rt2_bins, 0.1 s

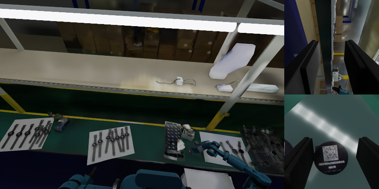R 512 -426 17, 30 19 -94, 57 -82 1, 43. L 242 449 1, 95 -32 0, 0 0 100, 25. Camera -73 59 1272, 70 5 -71, 9 -100 3

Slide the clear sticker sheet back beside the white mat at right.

0 128 128 128 128 128 128 90 128 128 128 128 128 128 164
